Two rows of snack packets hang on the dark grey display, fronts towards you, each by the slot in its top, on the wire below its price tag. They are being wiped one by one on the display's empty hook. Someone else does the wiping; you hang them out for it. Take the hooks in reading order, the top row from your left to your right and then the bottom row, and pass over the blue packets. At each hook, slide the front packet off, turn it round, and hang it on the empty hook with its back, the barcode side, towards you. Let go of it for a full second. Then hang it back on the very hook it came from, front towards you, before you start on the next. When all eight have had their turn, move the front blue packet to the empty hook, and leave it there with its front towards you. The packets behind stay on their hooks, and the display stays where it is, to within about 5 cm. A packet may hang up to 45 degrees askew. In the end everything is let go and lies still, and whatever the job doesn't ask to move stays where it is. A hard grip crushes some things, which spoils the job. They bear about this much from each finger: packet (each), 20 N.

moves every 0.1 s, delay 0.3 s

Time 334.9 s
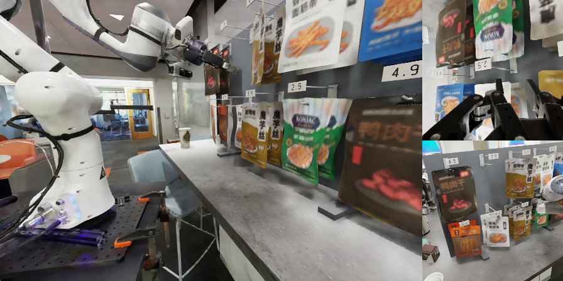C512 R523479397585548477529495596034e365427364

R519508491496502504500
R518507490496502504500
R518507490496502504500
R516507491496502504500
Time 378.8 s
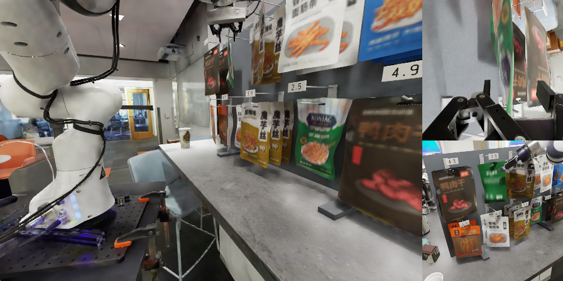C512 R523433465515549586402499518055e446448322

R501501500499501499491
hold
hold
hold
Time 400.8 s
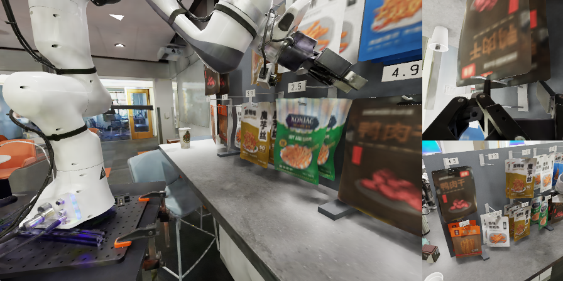C512 R581501344574559468538502593060e431421366

R516513502502499498500
R515515500502499498500
R513515499503499498500
R506511496502501498500
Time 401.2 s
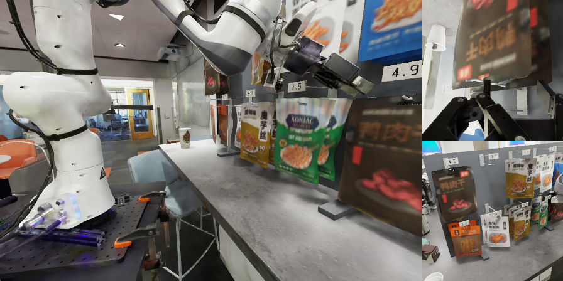C512 R584503343575558468538503593060e435423365

R500506494502503497500
R493503491502505496500
R489500488501506495500
R487500487500507495500
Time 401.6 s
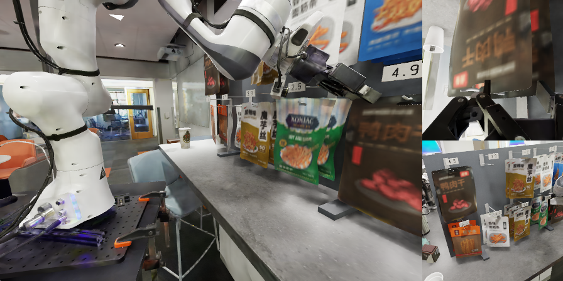C512 R587508343575558467539502592060e440425365

R484500487500508495500
R482502488500509495500
R479505490500509495500
R479509491500508495500
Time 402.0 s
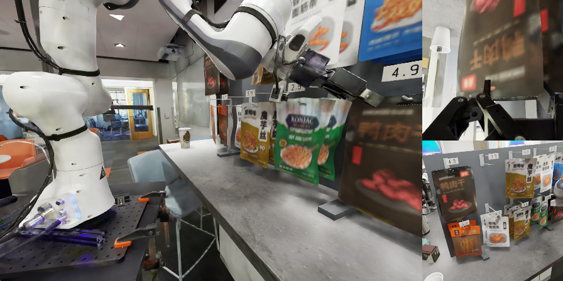C512 R586509339575555463543502590060e440425365

R479512493500507495500
R481517495499505495500
R484521496499504495500
R488526498499503494500
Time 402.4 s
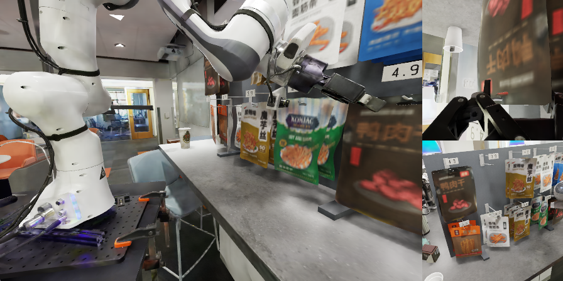C512 R584511335573552456551502586060e440425366

R492532500499502494500
R496536501499501494500
R498536502499501494500
R499528503500500495500
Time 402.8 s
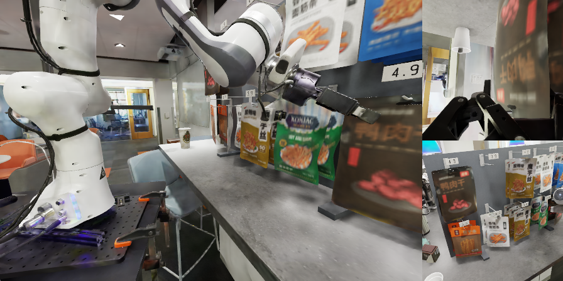C512 R581518333574546451555502584060e441426366

R499523503501500496500
R499519503501499496500
R499516502501499496500
R498513502501499497500
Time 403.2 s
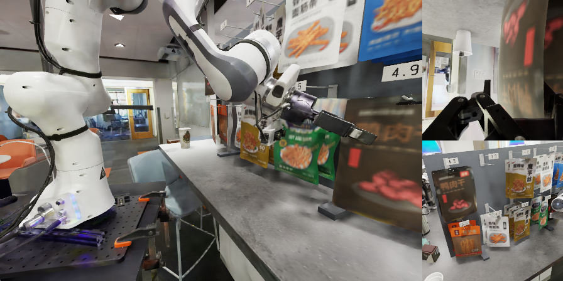C512 R581527333575542448556502583060e446428367

R498512502
R498511503501499497500
R498511503501499497500
R498512503501499497500
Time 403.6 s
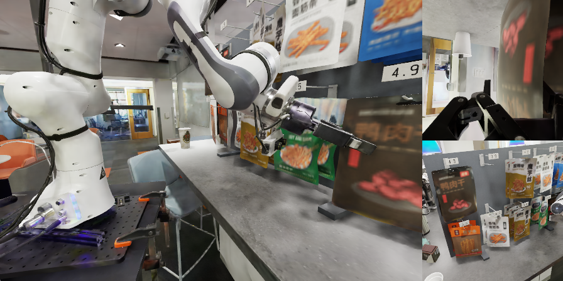C512 R582531333575540448556502583060e448430367

R498512503501499497500
R497509503
R497506502
R496504502
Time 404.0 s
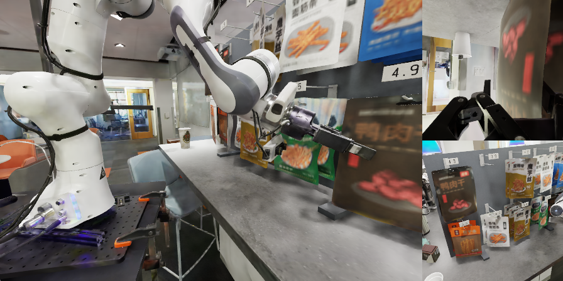C512 R582533333576538447556502583060e450431367

R496502502503499499500
R496502502503499499500
R496502502503499499500
R496502502
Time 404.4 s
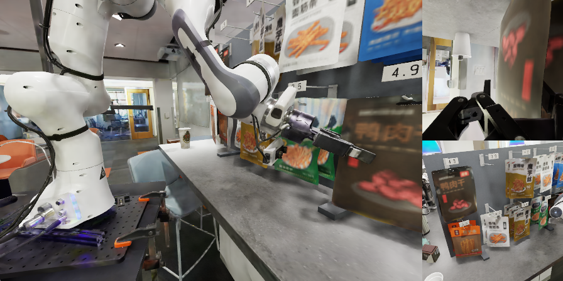C512 R582535333576537447556502583060e451431367

R496502501
R496501500
R497500499
R497499499
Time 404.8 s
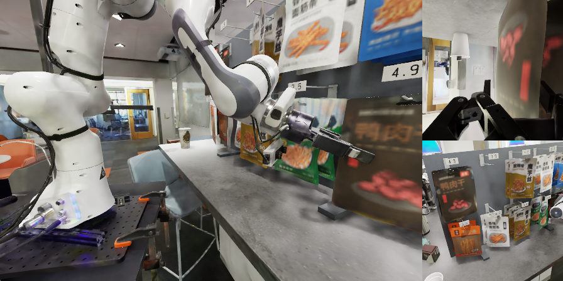C512 R582535334577537448556500583060e451431367

R498498500
R498498501
R499497501
R499498501
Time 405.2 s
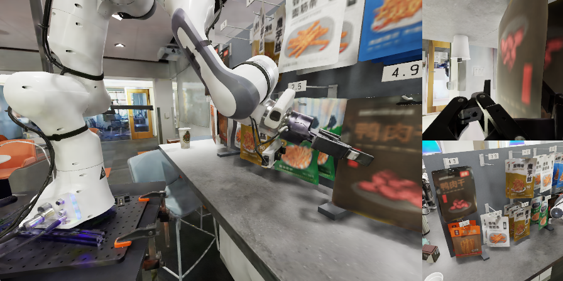C512 R582536334577538448556500583060e451431367

hold
hold
hold
hold
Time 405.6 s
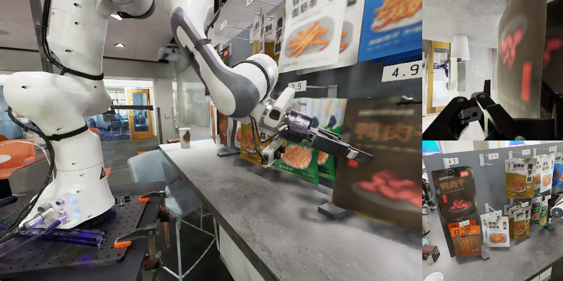C512 R582535334577538449556499583060e451431367

hold
R500500500499500500461
R500500500499500500461
R500500500499500500464
R501500500499500500475
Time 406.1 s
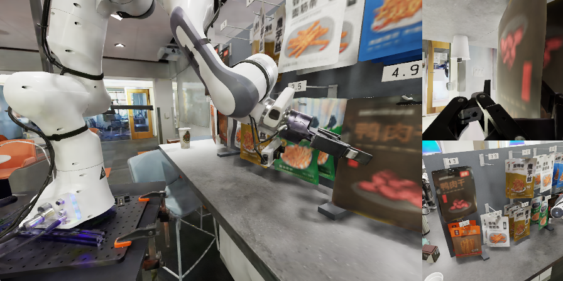C512 R581535334577538449556499583058e450431367

R501500500499500500484
R501500500499500500494
hold
hold
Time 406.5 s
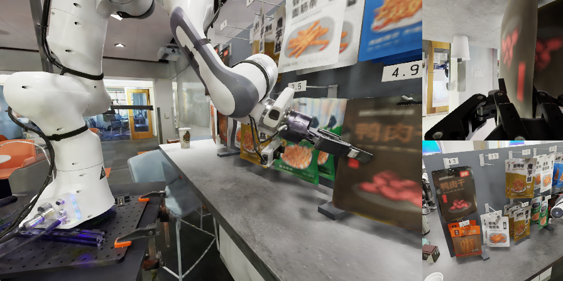C512 R581535334577538449556499583021e450431367

hold
hold
hold
hold
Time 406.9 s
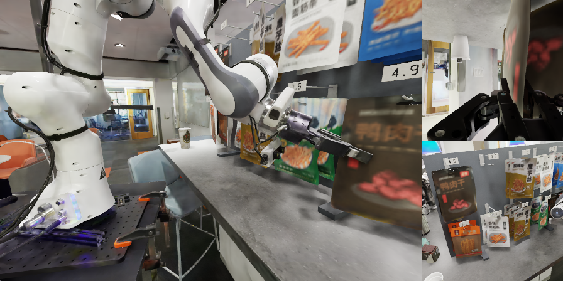C512 R581535334577538449556500583021e450431367

hold
hold
hold
hold
hold
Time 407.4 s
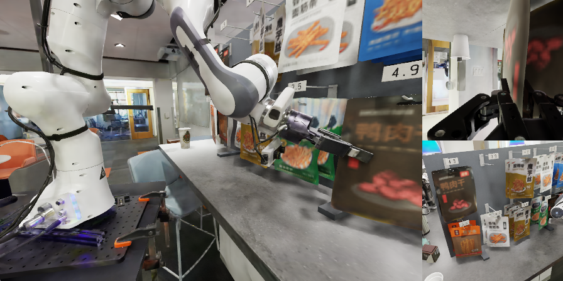C512 R582535334577538448556500583021e450431367

R500501500500500500494
R500501499500500500494
hold
hold
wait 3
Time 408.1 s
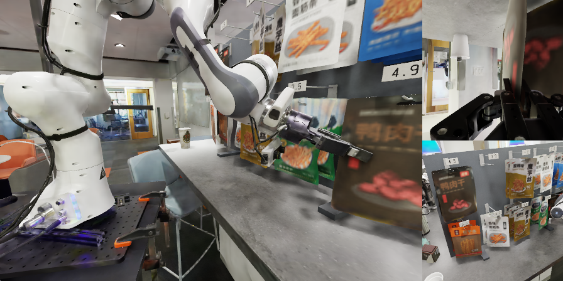C512 R581535334577538448556500583015e450431367

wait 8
R500500501501500500492
R500500501501500500492
R500500501501500500494
hold
hold
hold
hold
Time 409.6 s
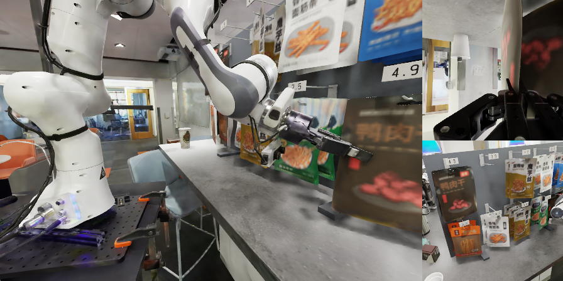C512 R581535334577538448556501583008e451431367

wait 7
R497499499
R494498498
R490497497
R485496495
R480495492
R475495490
R471494488
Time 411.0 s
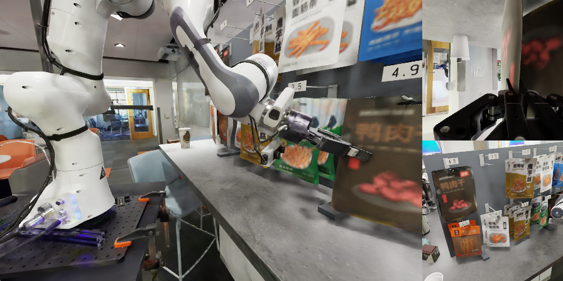C512 R581535334577538449555500583008e450431367

R468493488
R465493486
R461494485
R459495483
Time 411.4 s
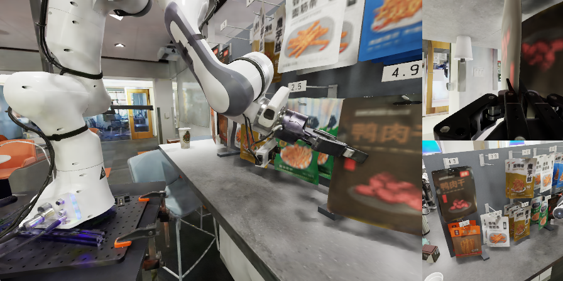C512 R576535332577538449555500584008e447429366

R457495483
R454481493502503503500
R451467502504505506500
R446452516505505508500
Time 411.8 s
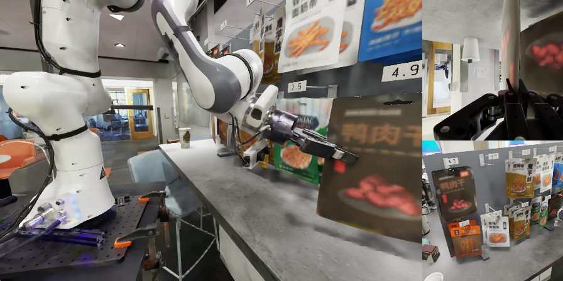C512 R567535328577539449555500583008e441425366

R442441525505504509500
R438439532504501509500
R450455523501500506500
R449458525500498505500e423492517
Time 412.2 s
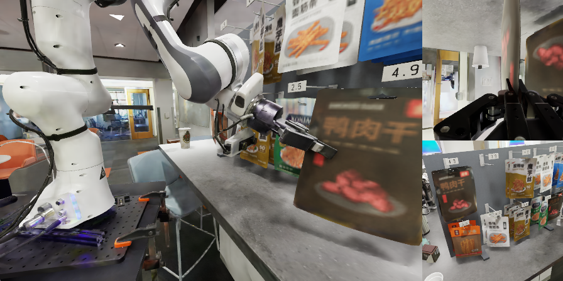C512 R558530330572547449559498581008e431421366

R447463529500495506500
R444460535500493507500
R442456536499491506500
R441455535498490504500
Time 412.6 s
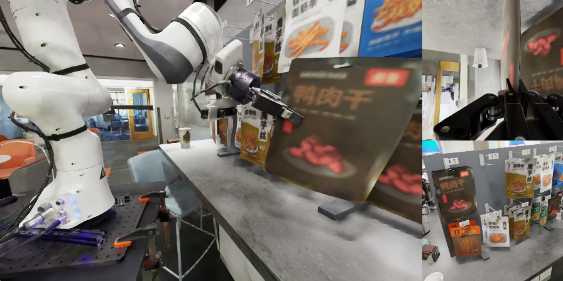C512 R546515340570554453558497582008e409417369

R439458537497488503500
R439461540497486503500
R444468538497485503500
R448475533497486503500
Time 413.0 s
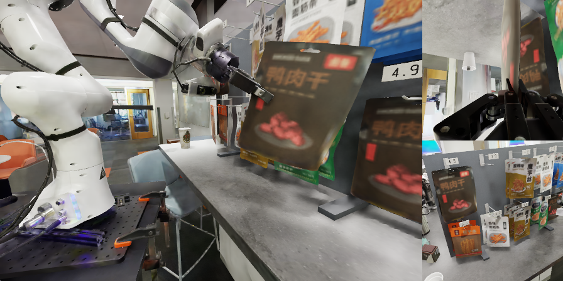C512 R535502353571560462549497587008e388419373

R453481529497487503500
R463490519497491503500
R466491519498490503500
R467490521497489503500
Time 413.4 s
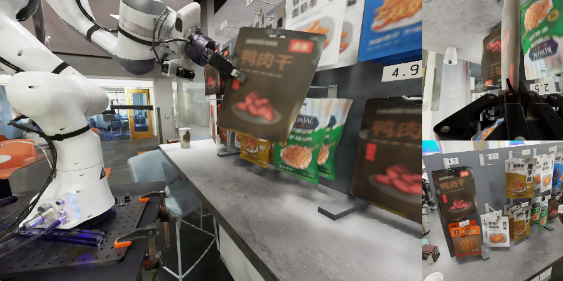C512 R523490366576559474535497594008e365427367

R466488526497487503500
R471492520497489503500
R471492522498488502500
R471491523498486502500
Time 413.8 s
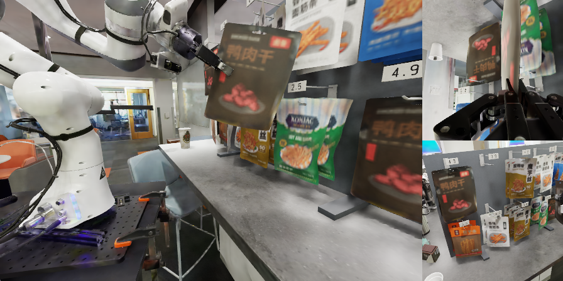C512 R514483376579559484522497597008e353437356

R469489528497484502500e489540449
R469488532497482502500e494541445
R468488534497481501500
R472491531498482501500
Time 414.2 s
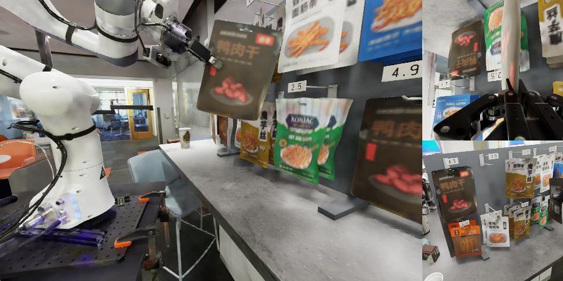C512 R509478383581558493511497599008e348445346

R473492531498481501500
R475492531497480501500
R479495526497482501500
R480494529497481501500
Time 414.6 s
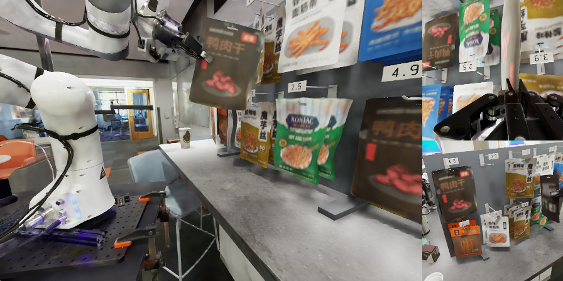C512 R502471395583556508492497600008e348454332

R481492532497479500500
R485495525497483500500e524513467
R486492529498480500500e531510466
R488490532498478499500
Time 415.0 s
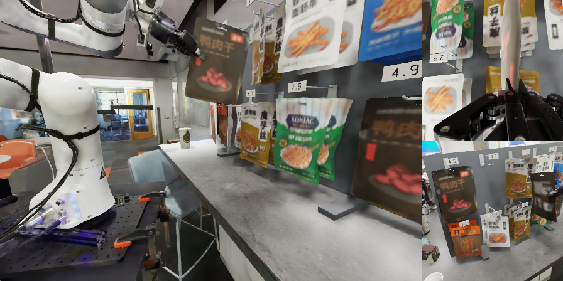C512 R497467405581554524473498596008e352460322

R489487537499474498500
R491486541499472497500
R494487542500472497500
R497488543500472497500
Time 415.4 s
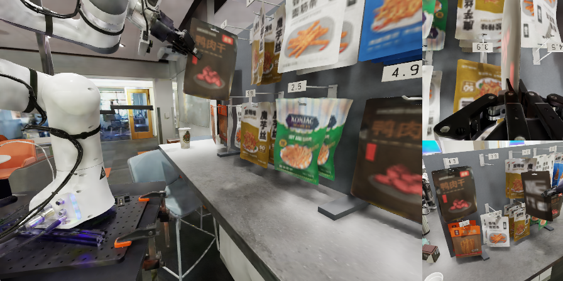C512 R493463415576551540455498589008e361463312

R501489543500472497500
R506490543500472497500
R511491544500472497500
R515491544501471497500
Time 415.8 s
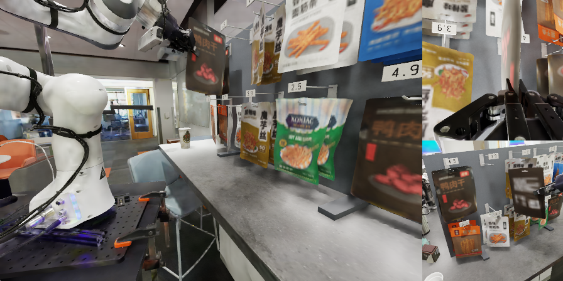C512 R490458426564546561432498573008e376464303

R520491544501471497500e595498496
R524491544501471497500
R530492542501473497500
R534494540501475497500
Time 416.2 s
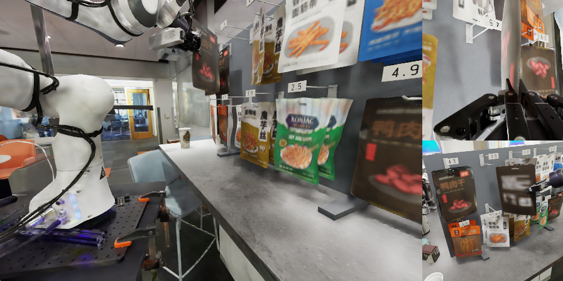C512 R493454439544541580413497549008e402464298

R532497532500480497500
R529498525499485498500
R525499518498490498500
R520499512498492498500
